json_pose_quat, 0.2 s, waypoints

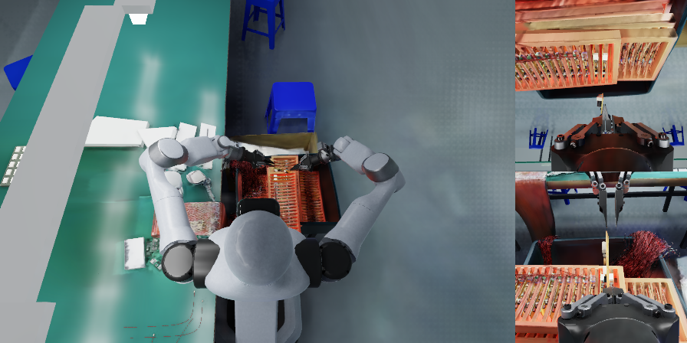R 528 -181 -20, -1 74 -67, 100 1 -1, 2. L 530 -85 31, 1 -84 -54, 100 1 0, 14. Camera -143 10 1265, 46 -1 -89, -1 -100 1
{"right": {"position": [0.528, -0.181, -0.020], "rotation": [0.290, -0.645, -0.648, -0.282], "gripper": 0.002}, "left": {"position": [0.530, -0.085, 0.031], "rotation": [0.339, 0.619, 0.623, -0.337], "gripper": 0.014}}

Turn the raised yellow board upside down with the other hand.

{"right": {"rotation": [0.289, -0.645, -0.649, -0.283], "gripper": 0.000}, "left": {"position": [0.529, -0.087, 0.026], "rotation": [0.340, 0.620, 0.622, -0.336]}}
